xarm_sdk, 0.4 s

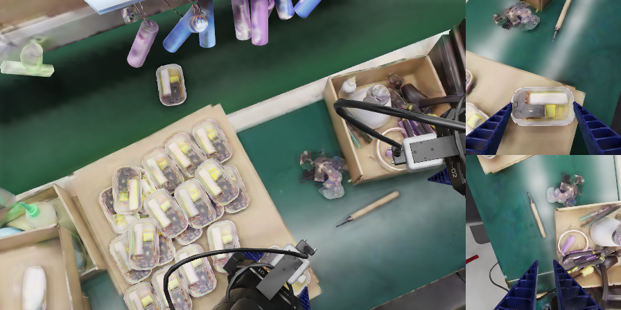R 227 -211 156, 5 20 -98, 97 -23 0, 24. L 178 42 42, 29 -58 -76, -90 -44 -1, 87. Camera 146 146 879, 29 -12 -95, -38 -93 0
right.set_servo_cartesian([226.7, -211.4, 156.4, 179.9, -12.1, 76.9])
right.set_gripper_position(193)
left.set_servo_cartesian([177.9, 42.4, 42.2, -179.5, -40.2, -64.1])
left.set_gripper_position(714)

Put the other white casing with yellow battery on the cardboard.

right.set_gripper_position(192)
left.set_servo_cartesian([170.1, 38.9, 34.6, -179.8, -40.2, -63.9])
left.set_gripper_position(670)
